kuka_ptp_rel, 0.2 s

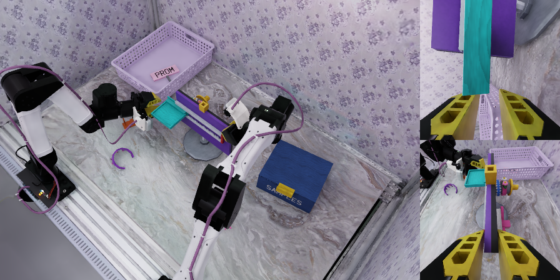R joints 11 129 122 -71 -51 -74, 442 -90 176, -1 78 -62, 100 0 -2, 18. L joints -10 100 25 63 17 85, 405 198 101, 88 -42 -22, -26 -5 -96, 27. Camera -68 -481 1057, 42 38 -82, 67 -74 -1

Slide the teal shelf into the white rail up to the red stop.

R: GRIP(17.7)
L: PTP_REL {A1 0.03, A2 0.45, A3 -0.14, A4 0.52, A5 -0.08, A6 -0.01}
L: GRIP(24.5)
